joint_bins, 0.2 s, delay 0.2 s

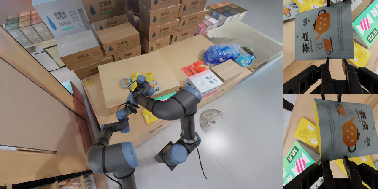R joints -92 -118 -103 -47 91 249, 606 -430 320, 5 1 -100, 95 31 5, 33. L joints -119 -136 -97 -6 69 33, 550 -291 281, 24 -54 -80, -93 -37 -3, 32. Camera 118 -54 1376, 40 -32 -86, -64 -77 0

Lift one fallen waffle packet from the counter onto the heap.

127 126 132 126 128 127 96 128 126 132 126 128 128 92
